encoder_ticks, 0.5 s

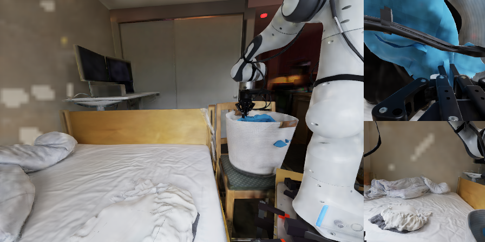R joints -21 2 -32 -125 2 128 -12, 325 -433 341, 1 1 -100, 70 71 1, 9. Camera 142 568 558, 54 -81 -24, -83 -55 -4
1806,2075,1678,629,2072,3499,1916,9

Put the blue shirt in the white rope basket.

1811,2070,1682,602,2062,3522,1946,69
